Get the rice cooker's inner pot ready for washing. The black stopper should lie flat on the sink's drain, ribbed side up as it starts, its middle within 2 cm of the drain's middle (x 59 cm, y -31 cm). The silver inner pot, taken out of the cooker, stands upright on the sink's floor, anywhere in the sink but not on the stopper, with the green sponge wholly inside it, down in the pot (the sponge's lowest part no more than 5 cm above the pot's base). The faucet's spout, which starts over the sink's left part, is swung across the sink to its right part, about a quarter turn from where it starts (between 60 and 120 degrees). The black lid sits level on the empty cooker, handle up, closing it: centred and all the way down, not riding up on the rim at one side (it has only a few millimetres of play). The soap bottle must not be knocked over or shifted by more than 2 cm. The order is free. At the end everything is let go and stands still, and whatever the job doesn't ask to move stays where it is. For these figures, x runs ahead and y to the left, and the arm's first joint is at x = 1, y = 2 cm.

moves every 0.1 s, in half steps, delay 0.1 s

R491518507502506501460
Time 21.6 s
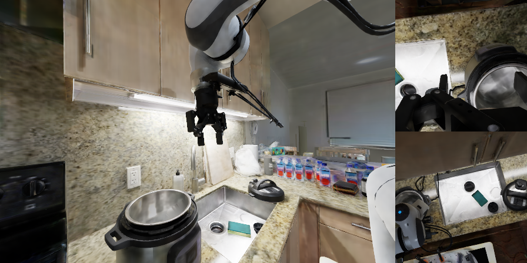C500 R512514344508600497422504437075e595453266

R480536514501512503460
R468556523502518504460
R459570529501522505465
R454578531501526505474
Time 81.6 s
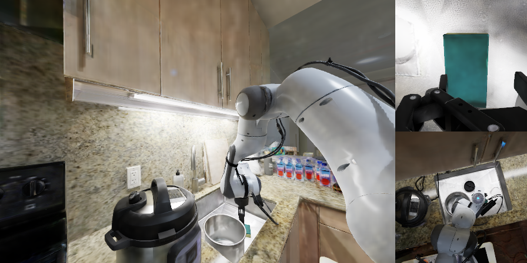C500 R563630430506598517468518407075e560479348

R508508530
R508510526
R508514521
R509514520
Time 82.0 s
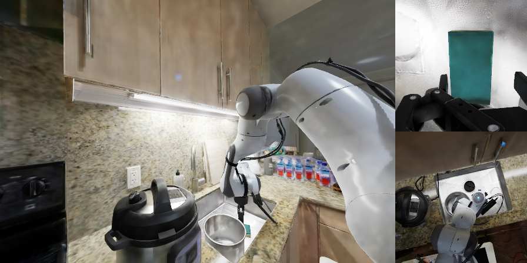C500 R563629432506598518468519407075e560479349

R509514520
R509514517
R506510510
R501506505
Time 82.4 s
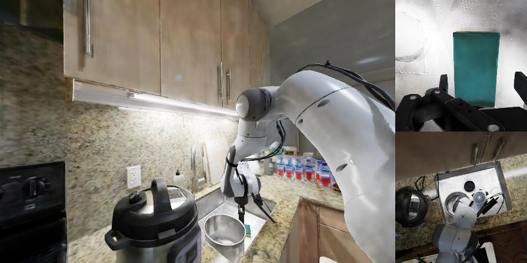C500 R564631434506598518469519407075e561480350

hold
R497498498
R498496496
R500496496
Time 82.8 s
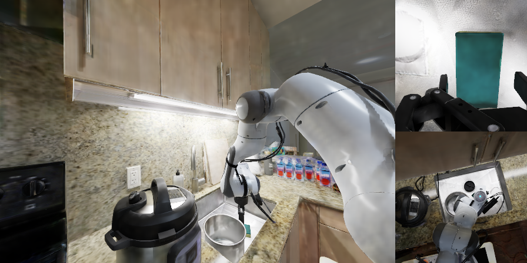C500 R564632434506598518470519407075e561481351

R500496496
R500496496
R500496496
R500496496
R500496496
R500496496
R500514500
R500532507
R500550507
R501566510
R501570514
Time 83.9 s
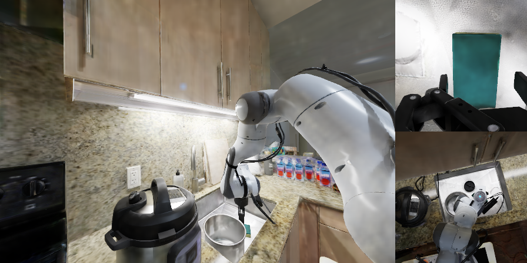C500 R564634433506598516470517406075e561483352

R500568519
R500558523507500500500
R501548526507500500500
R500536531507500500500
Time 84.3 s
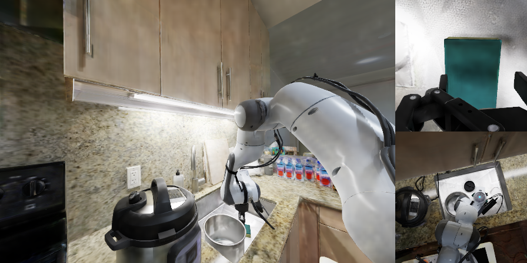C500 R564641433506599515470516406075e561488355

R503528534506500501500
R503522537506500501500
R505518535506500501500
R503520530506500501500
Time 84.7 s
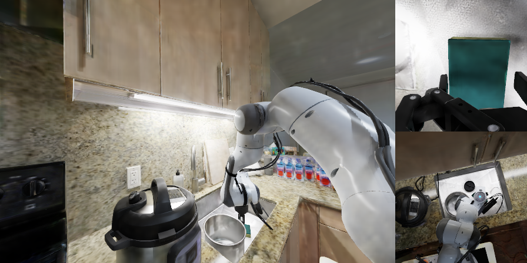C500 R564644435506599516470517406075e561490357

R502522524
R500524519
R500526516
R500526512
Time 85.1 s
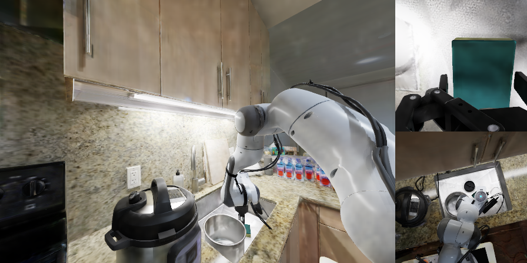C500 R565645436506599516469517406075e561492357

R500524507
R500520507
R501516510507498500500
R500514512507498500500
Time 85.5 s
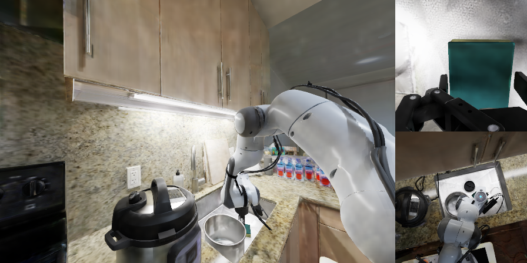C500 R565646435506599515469516406075e561493358

R500512512507498500500
R500512512
R500512512
R500512507
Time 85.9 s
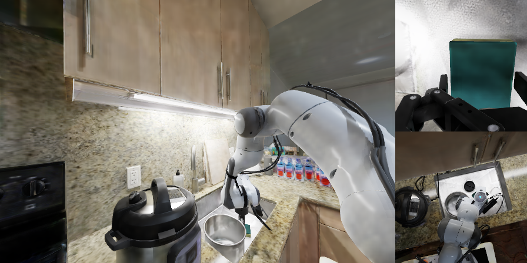C500 R565647436506598517470518406075e561493358

R501510505
R501506505
R501500505
R500498504
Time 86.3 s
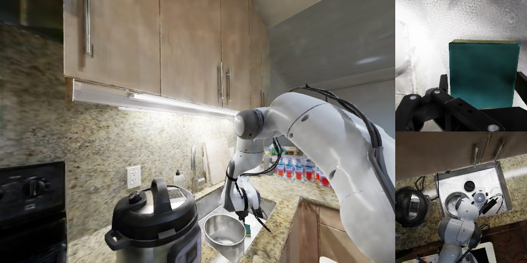C500 R565648436506598518470519407075e561494359

R500496504
hold
hold
hold
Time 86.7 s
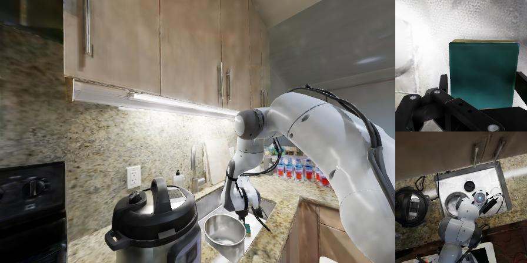C500 R565648437506598519470520407075e561495359

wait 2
R499500497497502501460
R499500497497502501460
R499500497497502501460
R499500497497500501460
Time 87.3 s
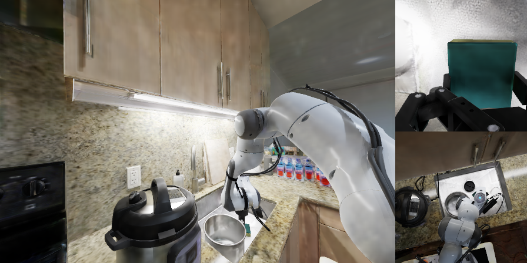C500 R565648437506598519470520407068e561495359

R499500497497500501460
R499500497497500501460
hold
hold
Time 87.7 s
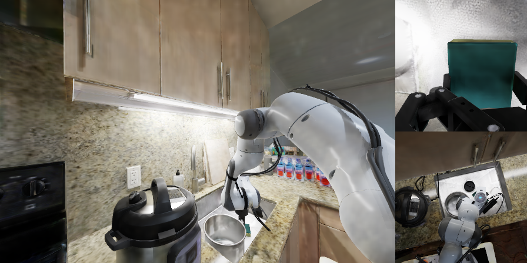C500 R565648437506598518470519406068e562495359

hold
hold
R499476497
R499452497
R497408493500502500490
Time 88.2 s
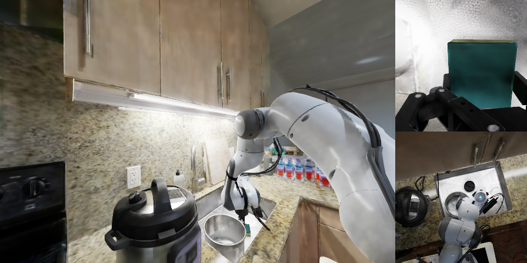C500 R565648437505598518470519406068e562493358

R496370488
R494340475498508499490
R490324462498512499490
R484324449497514498490
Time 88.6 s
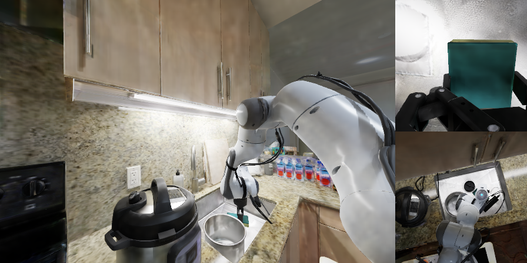C500 R563633439505598517470518406068e562484353

R478332440497516498490
R471362431496518500490
R467392427497520501490
R459426417493528503490
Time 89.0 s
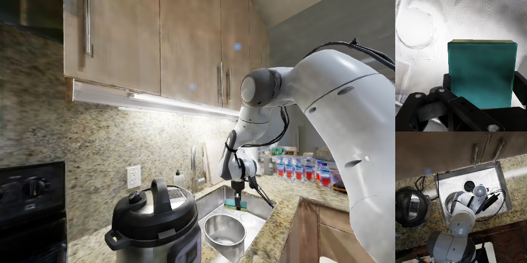C500 R559610434506599515465516408068e561469339

R456452411493536503490
R449474409492540505490
R448488408492542505490
R445496409492542505490
